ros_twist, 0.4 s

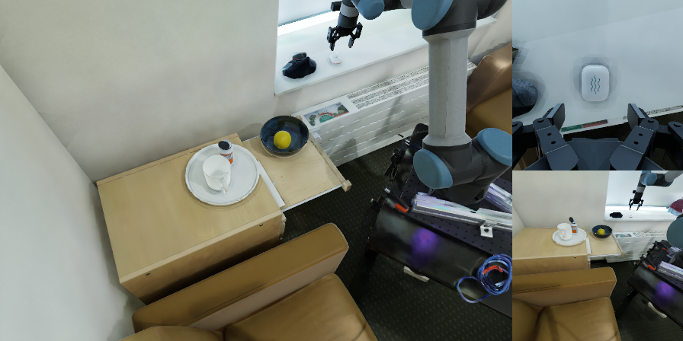R 588 -419 159, -1 0 -100, -73 -68 0, 72. Camera 306 805 1042, 27 -47 -84, -87 -49 0

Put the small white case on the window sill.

twist: {linear: {x: -0.059, y: 0.044, z: 0.061}, angular: {x: 0.00, y: 0.00, z: 0.00}}
gripper: {position: 0.072}
